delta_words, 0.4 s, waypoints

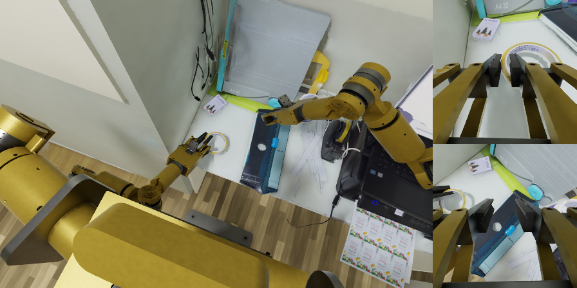R 185 788 418, -21 88 42, 87 -2 48, 35. L -36 945 398, 40 58 71, 86 3 -51, 13. Camera 989, 0 93 37, 100 0 0

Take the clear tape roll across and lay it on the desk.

R right 0 tipaway 0 open 1 L left 7 down 8 near 7 tipaway 0 close 13
